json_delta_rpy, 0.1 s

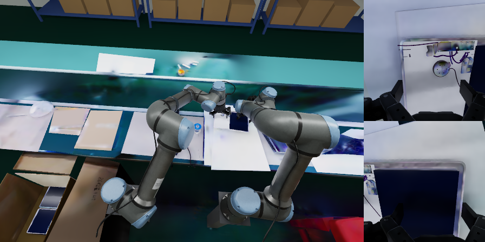R 581 -419 37, 2 23 -97, -9 -97 -23, 88. L 595 -256 38, -2 -22 -98, -9 -97 22, 87. Camera -186 -10 1079, 57 2 -82, 7 -100 2

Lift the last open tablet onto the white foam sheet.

{"right": {"position": {"x": -0.1, "y": -0.1, "z": -2.1}}, "left": {"position": {"x": -0.2, "y": 0.0, "z": -1.7}}}
